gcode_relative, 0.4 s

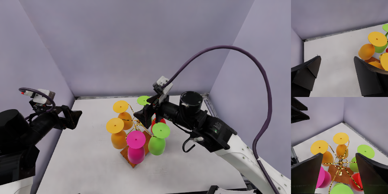R 274 0 440, 59 80 -11, 80 -60 -1, 78. L 291 292 415, 95 -26 -16, -27 -96 -1, 78. Camera -51 6 831, 69 -3 -72, -5 -100 0

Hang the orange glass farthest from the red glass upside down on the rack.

T1 G91 G1 X10.7 Y-112.6 Z-1.0 A-0.4 B0.5 C-12.0 S78.8
T2 G91 G1 X0.0 Y0.0 Z0.0 A0.0 B0.0 C0.0 S78.6
